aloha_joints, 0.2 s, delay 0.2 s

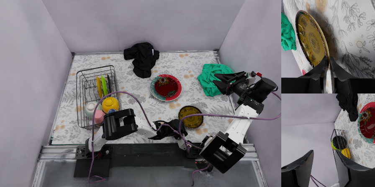R joints -43 60 49 -14 -68 64, 284 -335 308, 88 45 -17, -13 -13 -98, 42. L joints -79 123 64 23 -4 74, 154 -208 20, 24 -78 -58, -39 47 -79, 5. Camera -181 17 960, 51 2 -86, 0 -100 -3
[-1.376, 2.146, 1.121, 0.401, -0.076, 1.285, 0.06, -0.746, 1.050, 0.858, -0.250, -1.183, 1.117, 0.47]

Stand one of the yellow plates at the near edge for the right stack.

[-1.372, 2.139, 1.120, 0.414, -0.084, 1.286, 0.00, -0.746, 1.050, 0.858, -0.250, -1.183, 1.117, 0.47]
